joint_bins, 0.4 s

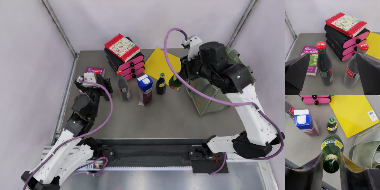R joints 34 75 107 -66 5 0, 272 -144 385, 72 40 -57, 50 -86 2, 27. L joints -30 36 39 1 -30 3, 280 244 326, 100 0 6, 0 -100 0, 85. Camera -172 13 959, 49 3 -87, 0 -100 -4

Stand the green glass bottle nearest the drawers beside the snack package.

139 121 91 149 135 133 0 128 128 128 128 128 128 255
